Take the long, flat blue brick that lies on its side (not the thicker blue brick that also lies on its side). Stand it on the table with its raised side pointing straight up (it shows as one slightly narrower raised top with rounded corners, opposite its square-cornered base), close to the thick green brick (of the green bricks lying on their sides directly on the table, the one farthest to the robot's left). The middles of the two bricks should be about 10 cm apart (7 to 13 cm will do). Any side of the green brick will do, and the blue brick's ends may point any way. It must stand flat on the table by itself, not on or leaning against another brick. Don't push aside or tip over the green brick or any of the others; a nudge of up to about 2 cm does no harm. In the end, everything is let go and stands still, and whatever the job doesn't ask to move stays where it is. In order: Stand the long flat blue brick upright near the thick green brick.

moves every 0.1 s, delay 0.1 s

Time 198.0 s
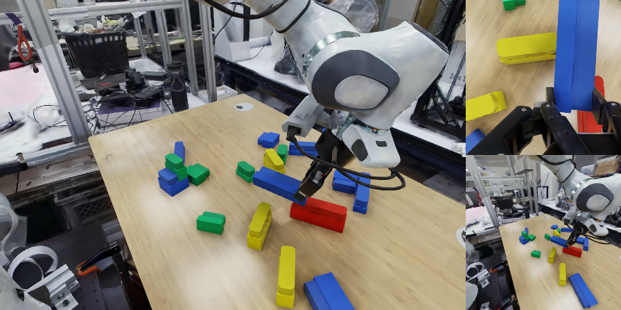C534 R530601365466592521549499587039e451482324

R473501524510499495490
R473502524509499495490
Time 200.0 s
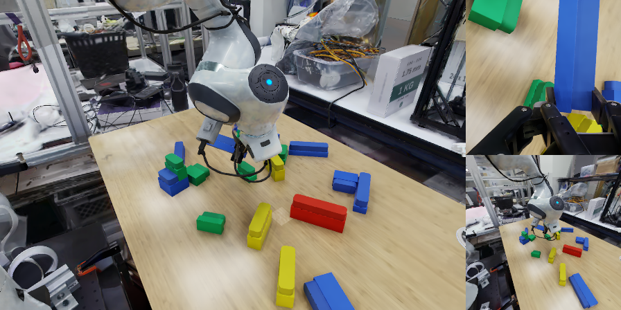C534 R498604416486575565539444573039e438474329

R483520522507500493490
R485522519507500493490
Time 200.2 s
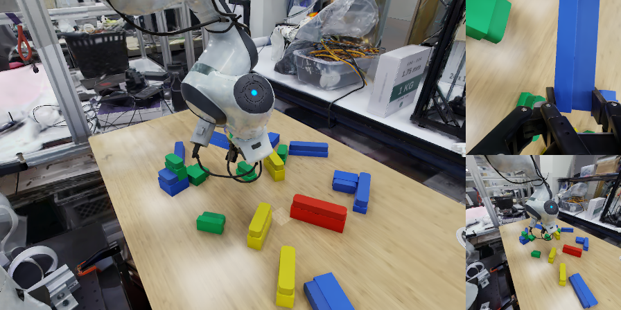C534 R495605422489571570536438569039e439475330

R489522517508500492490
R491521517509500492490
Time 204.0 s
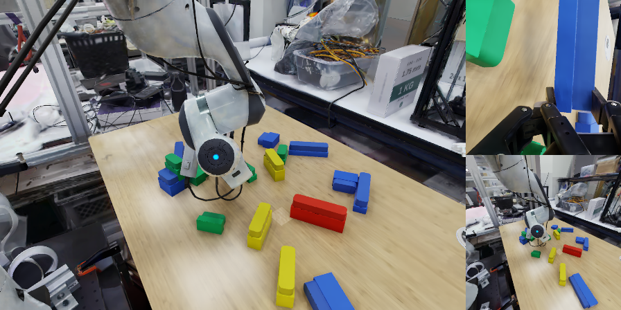C534 R489617433501552585522417551039e448484335

R499501498
R499501498
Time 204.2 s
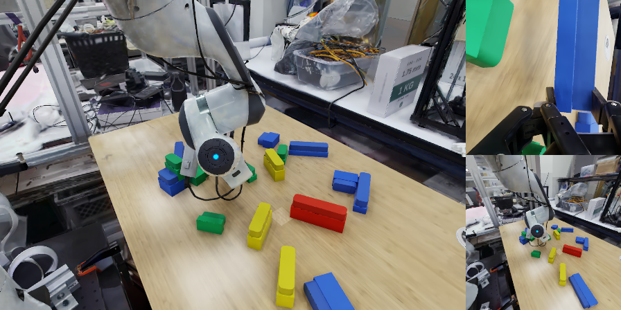C534 R489617433501552585522417551039e448484335

R499504498
R499507498
R499508499
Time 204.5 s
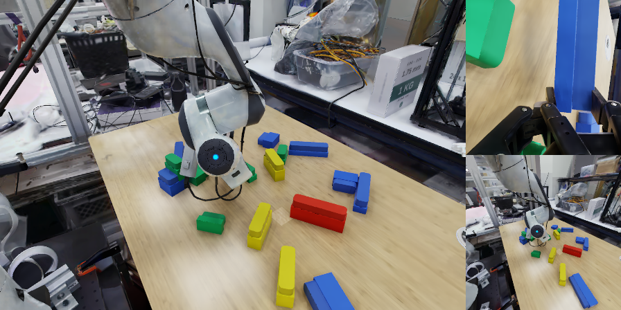C534 R489617432501552585523417551039e448484335

R500510500
R500512501
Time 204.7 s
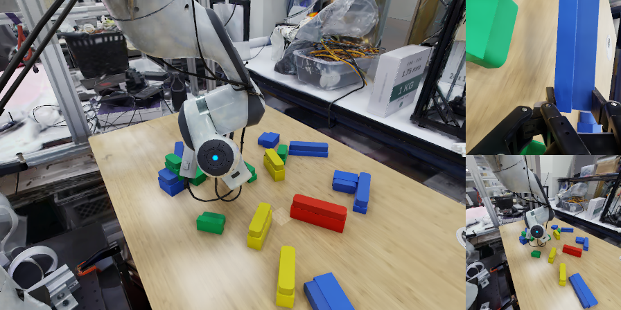C534 R488617432501553585523417551039e448484335

R500513501
R501515502
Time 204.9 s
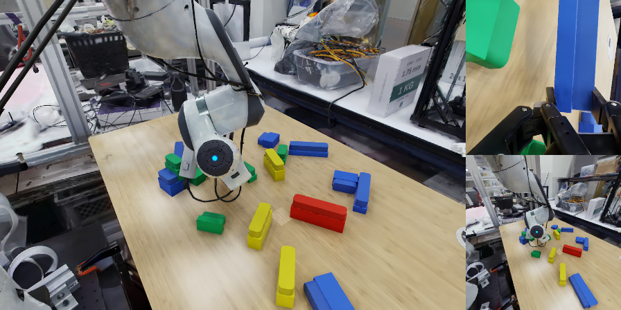C534 R488618432501553585523417551039e448484335

R501515502
R502515503
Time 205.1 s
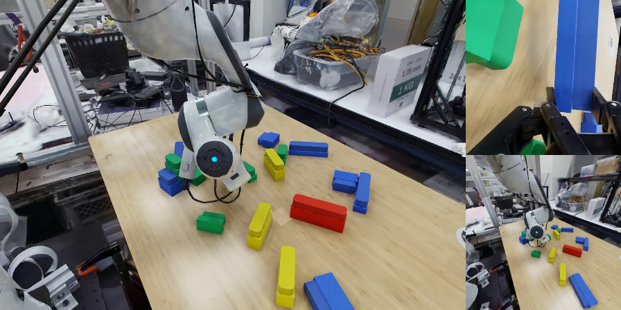C534 R488619431501553585524418552039e448484335

R502514504
R503513504
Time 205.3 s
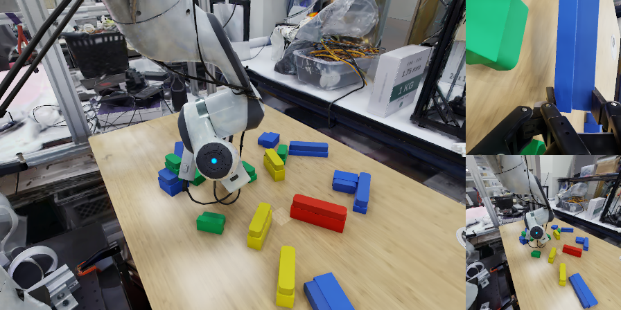C534 R488620431501554584524418552039e449485336

R504512505
R504512505
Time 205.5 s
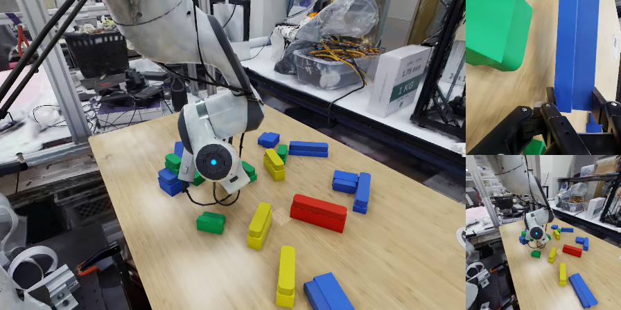C534 R487621431501554584524418552039e449485336

R505512506
R505512506
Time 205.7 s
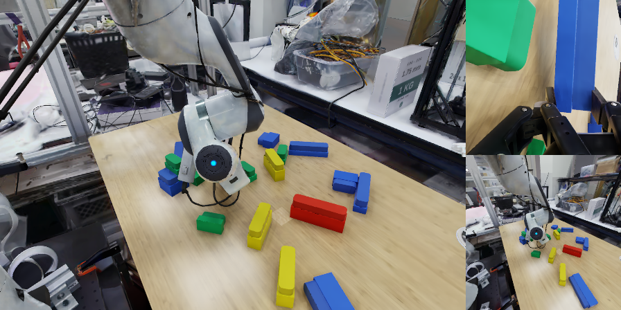C534 R487621431501554584524418552039e449485336

R505512507
R505511507
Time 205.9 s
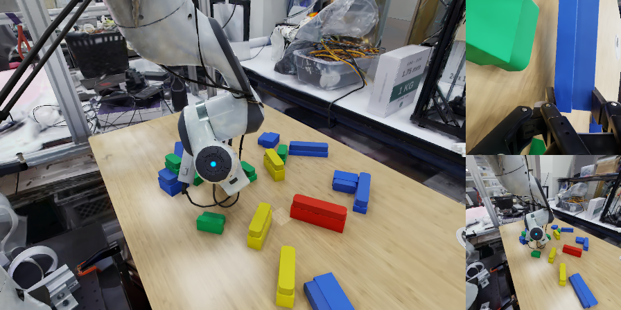C534 R487622430501554584524418552039e449486336

R506509508
R506508508
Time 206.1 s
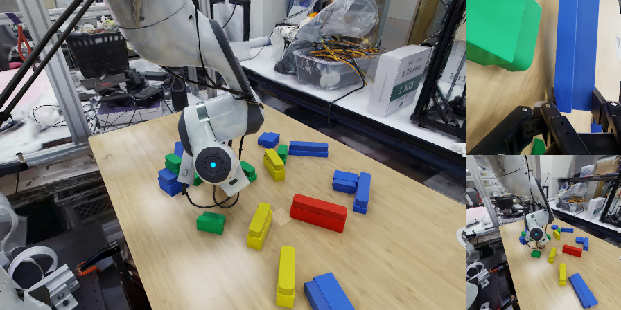C534 R487622430501554584524418553039e450486336

R506508508
R506508508
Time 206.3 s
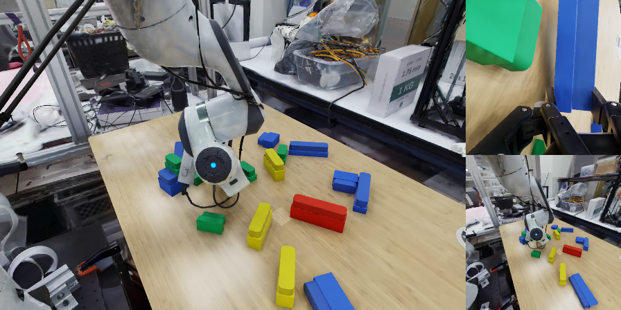C534 R487622430501554584524418552039e450486336

R505507507
R503506505
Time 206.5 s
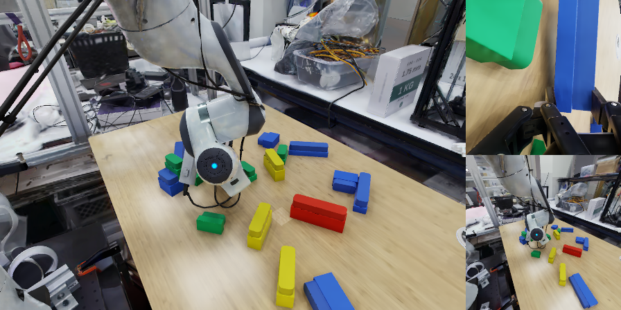C534 R488623431501554584523418552039e451487337

R502503503
hold
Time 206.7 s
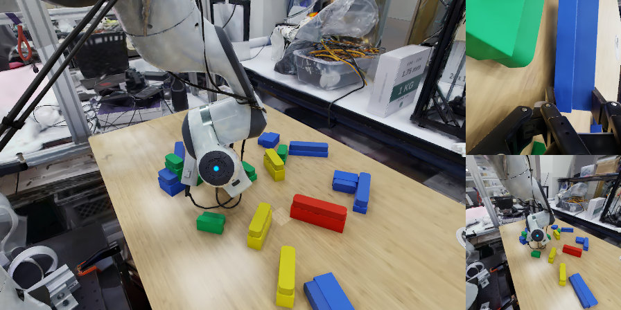C534 R489624432501553585522417551039e452488337

R499502498
R498502497
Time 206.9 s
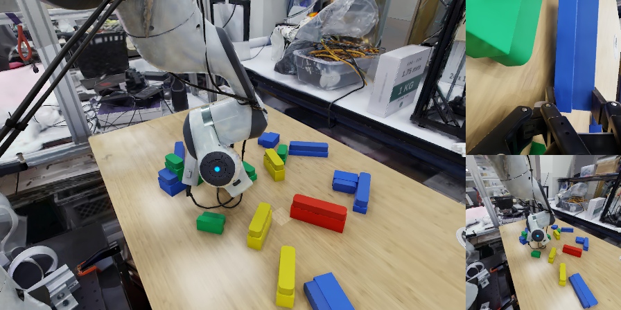C534 R489624433501552585522417551039e452489337

R498502497
R498501496499500501520
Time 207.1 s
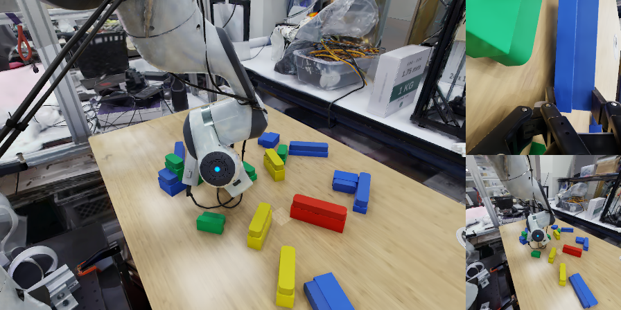C534 R489624433501552585522417551039e452489337

R497501494499500501520
R495500489499500501520
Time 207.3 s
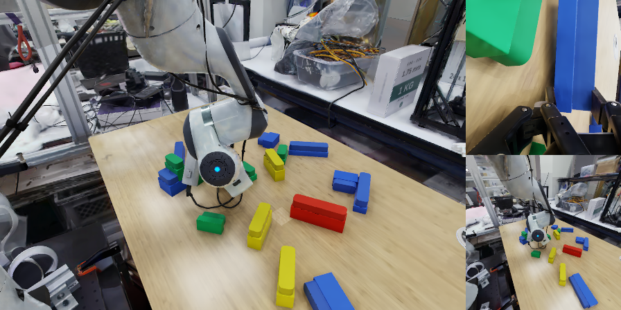C534 R489624433501552586522416550042e452489337

R492501483499500501513
R488502474
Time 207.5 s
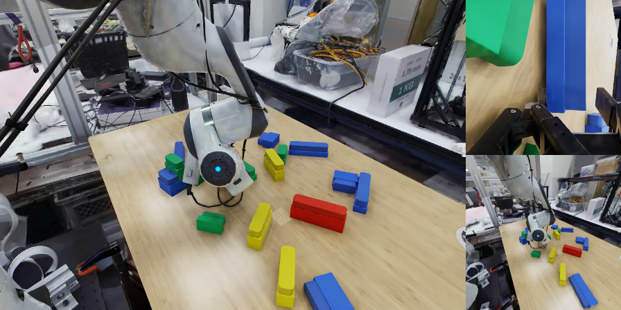C534 R489623434501551586522416549056e452489337

R485502468497500501500
R482495462497500501500
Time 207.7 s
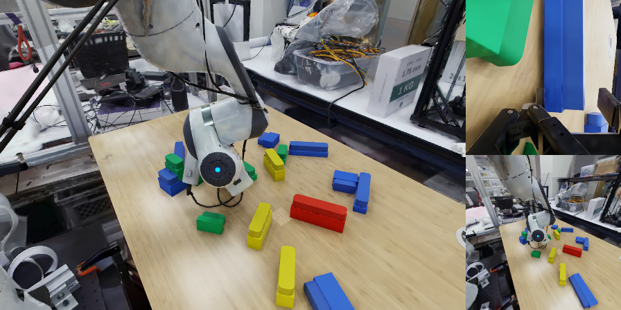C534 R489622433501550586522416549058e451488337

R480488459497500501500
R480467459
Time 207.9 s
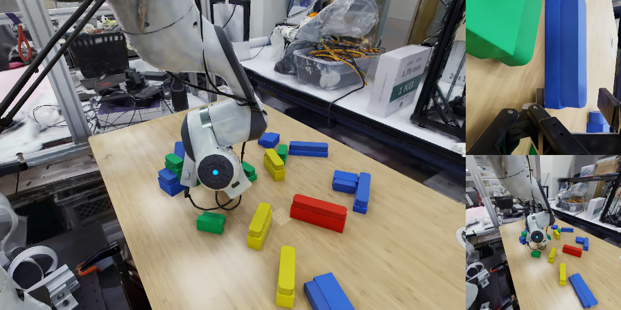C534 R488622430501551586523416549058e451487336

R481446462
R485447472
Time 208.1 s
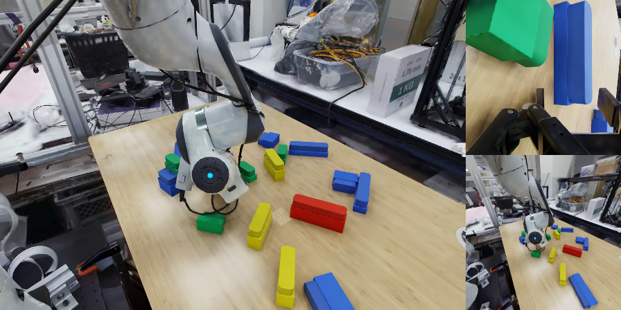C534 R486621425502552585524417551058e449484334

R486454481
R486469487
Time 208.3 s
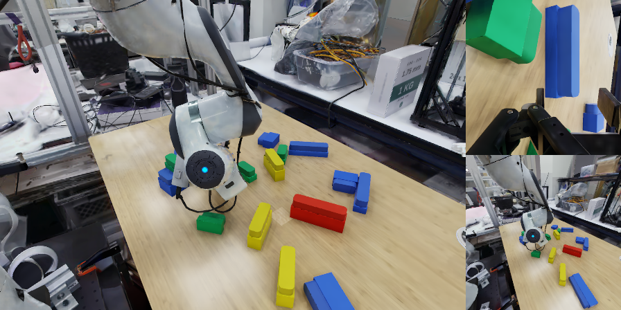C534 R486615422503553585523417551058e444479331

R486482490
R488489492500497502500
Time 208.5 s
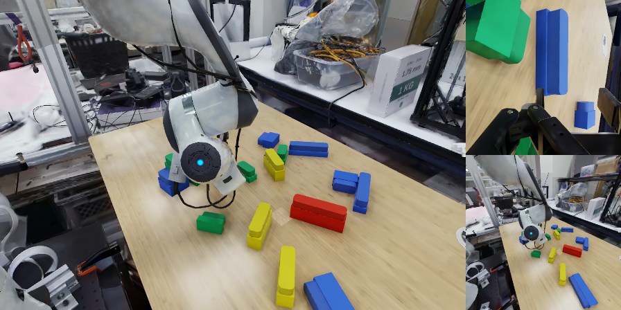C534 R485612421504553585523417551058e441476330

R489491494500498502500
R492490495
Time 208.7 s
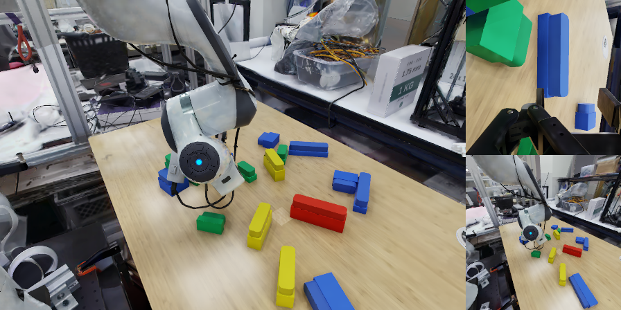C534 R484611420503553585523417551058e440475329

R496491497
R498493498
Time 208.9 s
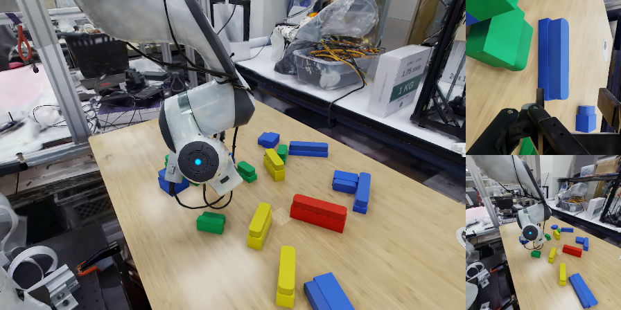C534 R483610419502553585523417551058e439475329

R500496499
hold
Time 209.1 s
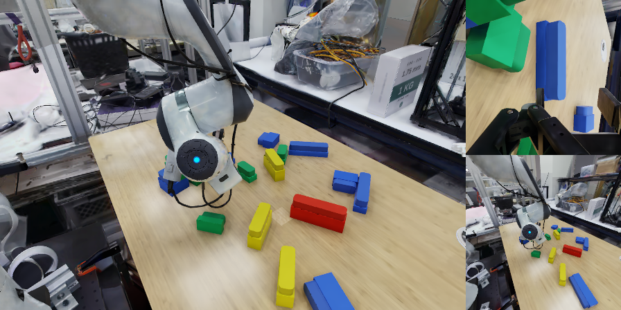C534 R482609419501553585523417551058e438474328

hold
R501502501
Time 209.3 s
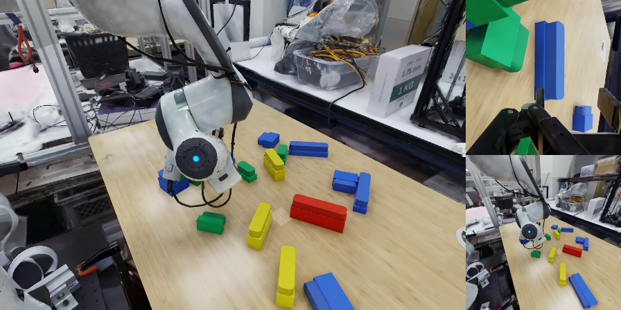C534 R482608419502553585523417551058e438473328

R501502502
R501502502
R501502502
R501502501
R501502501
R501502501
R501502501
R501502501
R501502502
R501502502
R502501502
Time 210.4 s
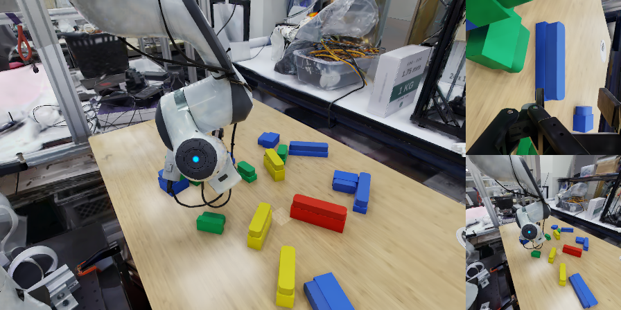C534 R482609419501553585523417551058e438473328

R502501502
R502500502
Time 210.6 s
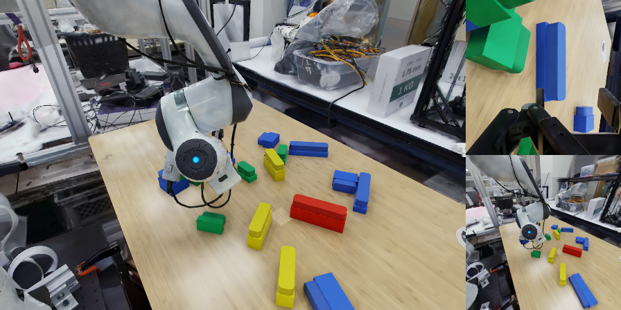C534 R482609419501553585523417551058e438473328

R502500501
hold
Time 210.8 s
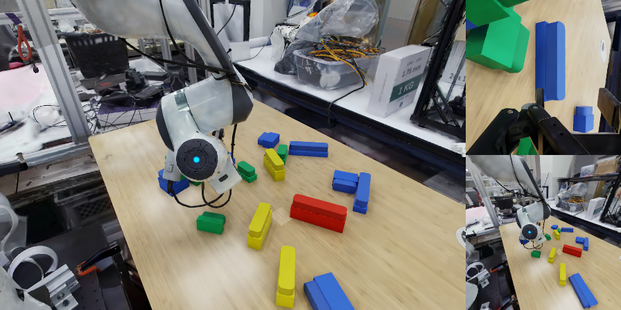C534 R482609419501553585523417551058e438474328

hold
hold
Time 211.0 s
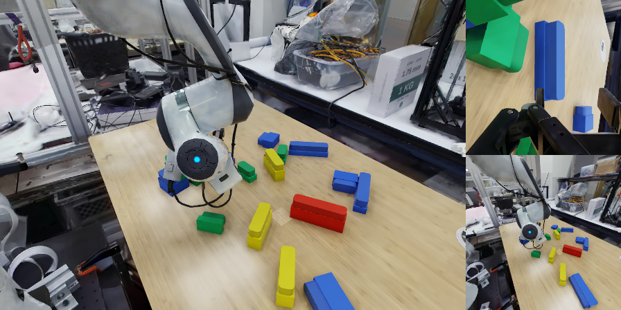C534 R482609419501552585523417551058e438474328

hold
hold
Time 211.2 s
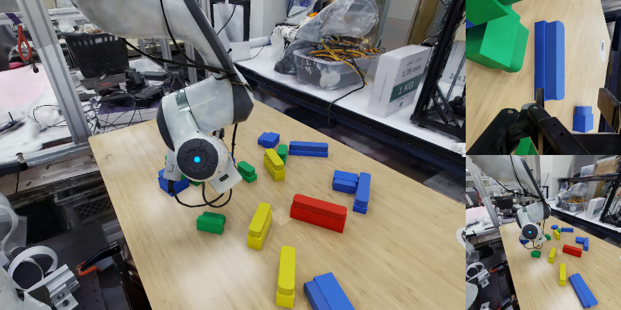C534 R483609419501552585523417551058e438474328

hold
hold
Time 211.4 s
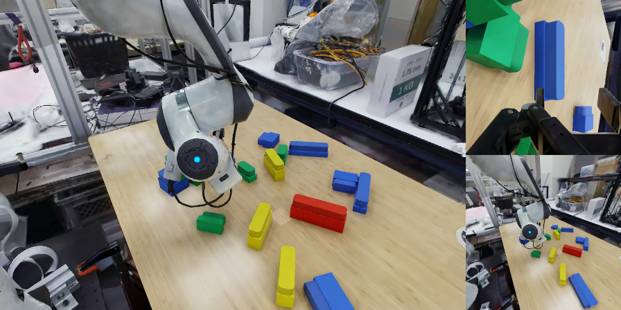C534 R483609419501552585523417551058e438474328

hold
hold
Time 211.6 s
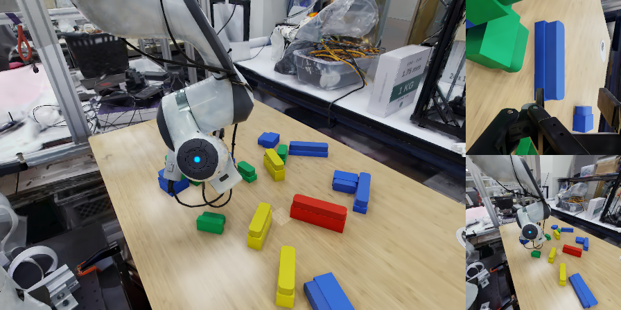C534 R483609419501552585523417551058e438474328

hold
hold
